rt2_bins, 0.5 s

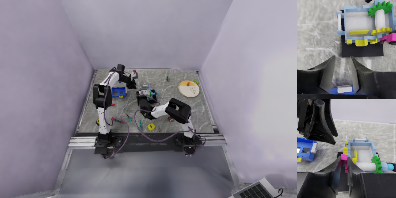R 358 59 140, 99 14 -1, 14 -99 0, 14. L 454 110 116, 8 -81 -57, -100 -9 0, 36. Camera -196 22 937, 53 -3 -85, -2 -100 2

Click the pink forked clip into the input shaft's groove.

0 128 128 121 128 128 128 255 128 128 128 128 128 128 147
